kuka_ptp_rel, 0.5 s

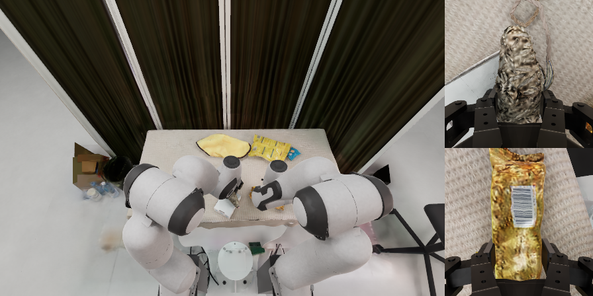R joints 25 -1 -13 -166 -1 165 81, 334 -179 52, -1 0 -100, -92 38 0, 44. L joints -34 6 0 -152 0 158 -111, 347 11 66, 0 0 -100, 52 -86 0, 38. Camera -115 26 1169, 56 2 -82, 1 -100 -2

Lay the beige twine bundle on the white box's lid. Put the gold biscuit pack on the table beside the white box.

R: PTP_REL {A1 -1.18, A2 -9.49, A3 -0.12, A4 -0.06, A5 -4.25, A6 -9.14, A7 2.58}
R: GRIP(79.5)
L: PTP_REL {A1 -0.01, A2 -5.81, A3 0.02, A4 0.02, A5 0.02, A6 -5.84, A7 -0.12}
L: GRIP(60.2)
